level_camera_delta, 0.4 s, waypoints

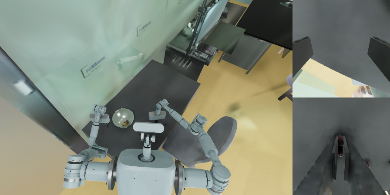R 141 1431 682, 1 100 0, 99 -1 11, 7. L -364 1334 591, 0 100 -4, 100 0 -5, 88. Camera 1444, 2 83 56, 100 -3 0

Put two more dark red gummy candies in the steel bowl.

R493485498500500501493 L500500500500500500499
